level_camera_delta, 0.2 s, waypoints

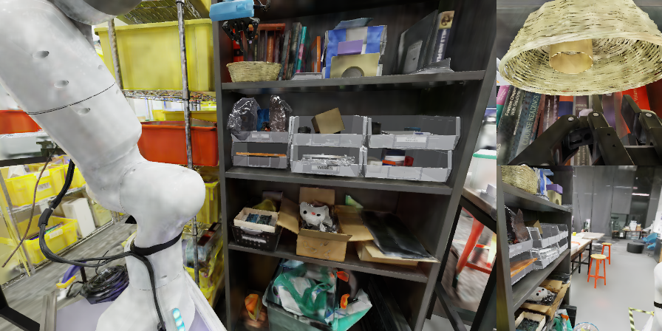R -9 -223 863, 20 71 68, -96 -1 29, 27. Camera 672, 0 28 96, 100 1 0

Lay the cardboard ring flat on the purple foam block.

R504501497499505499500
